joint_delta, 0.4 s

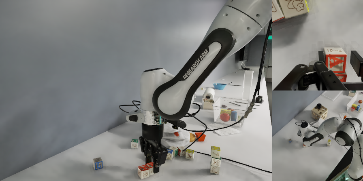R joints 3 21 13 -124 -10 144 -55, 535 153 27, -2 -1 -100, -98 20 2, 44. Camera 141 588 413, 73 -65 -19, -66 -75 2

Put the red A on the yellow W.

R503501497495501519514456
